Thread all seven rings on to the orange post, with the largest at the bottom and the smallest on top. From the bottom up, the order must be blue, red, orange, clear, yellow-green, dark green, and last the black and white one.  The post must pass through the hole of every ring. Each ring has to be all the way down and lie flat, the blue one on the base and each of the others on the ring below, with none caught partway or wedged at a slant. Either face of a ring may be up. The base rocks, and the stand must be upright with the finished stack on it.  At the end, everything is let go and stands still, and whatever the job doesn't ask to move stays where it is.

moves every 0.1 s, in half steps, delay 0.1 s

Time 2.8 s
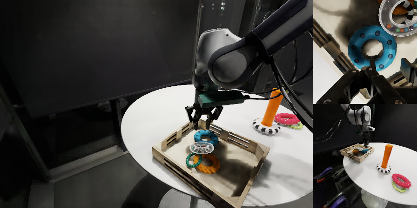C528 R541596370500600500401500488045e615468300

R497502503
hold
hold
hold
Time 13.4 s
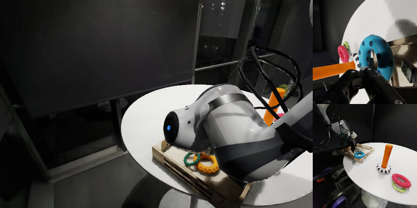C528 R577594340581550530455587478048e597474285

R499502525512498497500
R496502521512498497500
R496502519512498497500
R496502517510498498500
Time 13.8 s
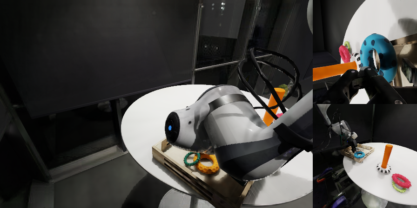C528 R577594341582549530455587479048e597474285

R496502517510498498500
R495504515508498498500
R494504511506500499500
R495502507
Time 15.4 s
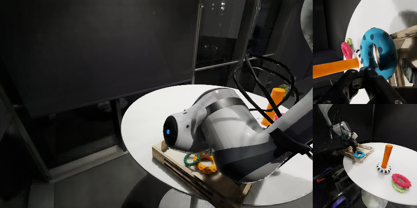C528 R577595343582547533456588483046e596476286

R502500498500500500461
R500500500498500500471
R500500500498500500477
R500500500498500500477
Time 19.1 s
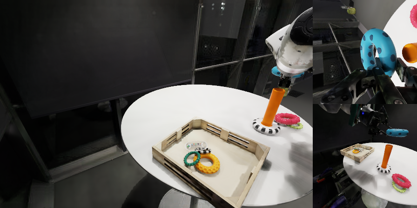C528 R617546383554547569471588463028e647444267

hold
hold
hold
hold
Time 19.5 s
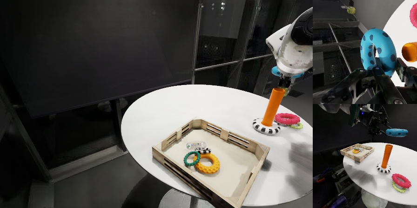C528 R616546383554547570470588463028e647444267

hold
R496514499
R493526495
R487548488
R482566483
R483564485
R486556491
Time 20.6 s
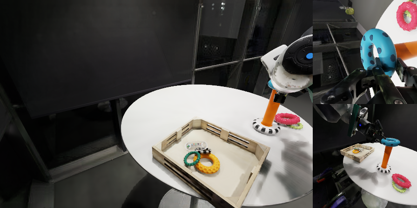C528 R615559380554547569470588463028e641445272

R493526504
R493528504
R493534504
R493540506
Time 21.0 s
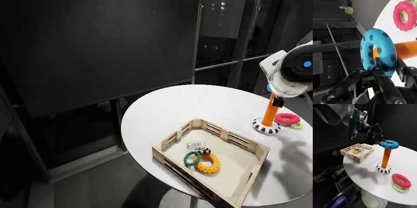C528 R614562380554547569470588463028e639446274

R493562506
R493584506
R493602508
R492612510
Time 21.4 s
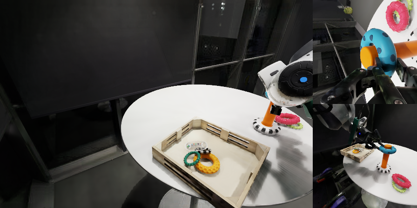C528 R615571379554548570470588463028e634448278

R491614514
R489614517
R490598519
R490584519
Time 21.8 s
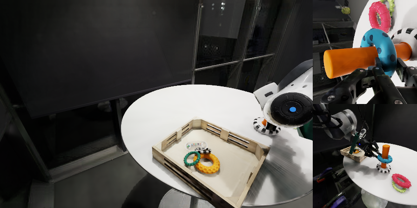C528 R615587378554548569470588463028e625454287

R489560517
R491542514
R491524514
R492512512
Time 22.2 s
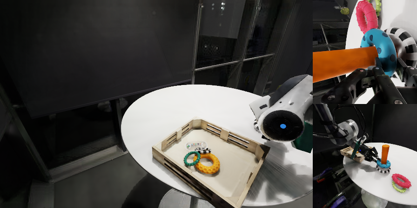C528 R615596378554548569470588463028e619460292

R492504512500500500514
R494502511500500500509
R494500511500500500509
R494500511
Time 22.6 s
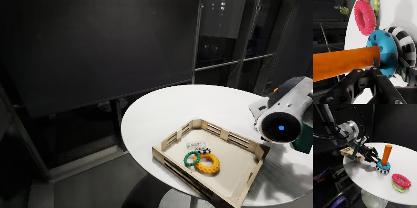C528 R614597379554548569470588463036e619461293

R496502509
R497502507
R501502504
hold
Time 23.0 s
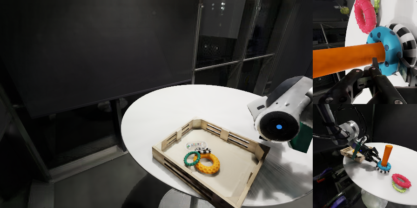C528 R613597380554548569470588463037e618461293

hold
hold
hold
hold
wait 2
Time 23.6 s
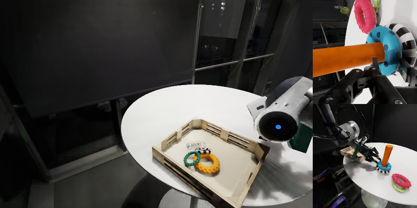C528 R614597380554548569470588463037e618461293

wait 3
R492492490
R483486479
R472474463
R462462447
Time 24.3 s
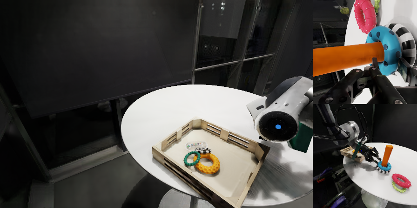C528 R613597379554548569470588462037e618461293

R475442440491498498500
R499426437482496494500
R537398433468492493500
R563378429454488494500
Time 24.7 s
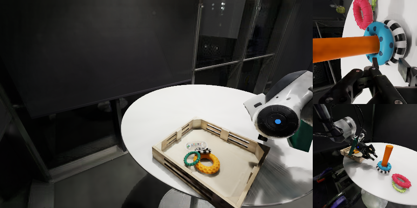C528 R608592374553552567472585456037e622457287

R582362423440482496500
R593352419434476500500
R596366424431472504500
R593386429432468506500
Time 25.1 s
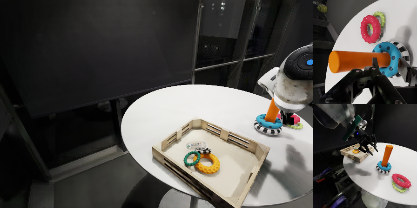C528 R617574368551567553480570431037e641446274

R586430453430462509500
R581468477431460511500
R574520513429458513500
R569560545432458515500
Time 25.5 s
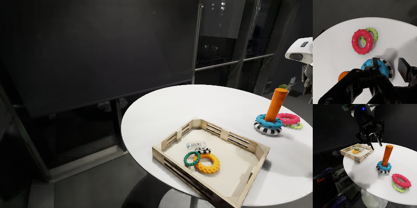C528 R630562364540585534492540409037e660443260

R559590575434458514500
R539580569453470508500
R534590583456472505500
R518574564467478501500
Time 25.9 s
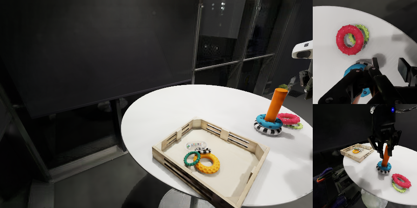C528 R640570371527596512509510401037e657444269

R524586575462474506500
R533596587455470510500
R537596588455470512500
R536594582455472512500
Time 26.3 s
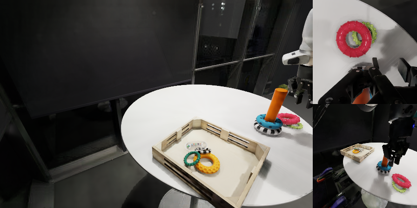C528 R645580382520598498523494403037e646449286

R518578557463478508500
R502560538471484506500
R487538517480492504500
R480520502487496505500
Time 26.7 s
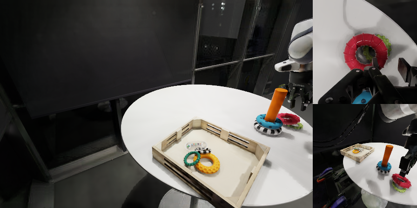C528 R652590393518597487534481408037e640458302

R478508490489500504500
R478504484491502504500
R480504484491502504500
R482506481491502504500
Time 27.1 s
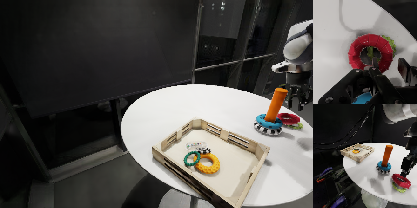C528 R651592394518597485536480409037e639461305

R486504484492502502500
R492504491
R497504497
hold
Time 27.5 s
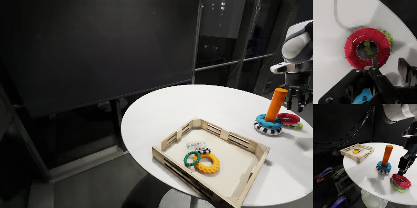C528 R649592392517597482536477409037e639461305

hold
hold
hold
hold
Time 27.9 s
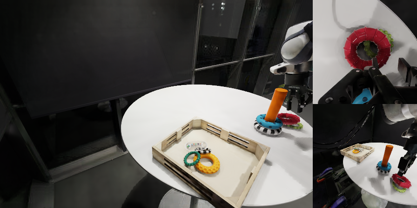C528 R649592392517597481535476410037e639461306

hold
R502510500
R505524497500500502500
R507542496
R511556496499500504500
R511560496
R512560497
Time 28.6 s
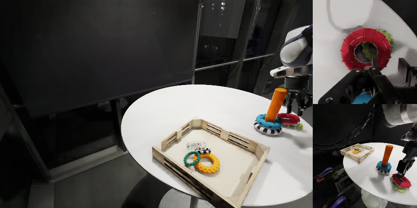C528 R650597391516597479534475409037e639463308

R509548496
R505538495506496501500
R502522498506496501500
R499512496507496503500
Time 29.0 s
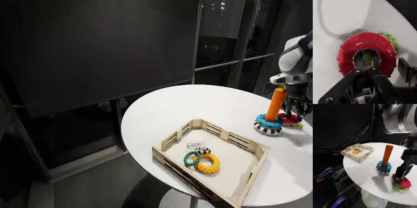C528 R652604390516596478534474410037e638466311

R500506498505496503500
R500504498505498503500
R502504498505498503500
R502504498505496503500
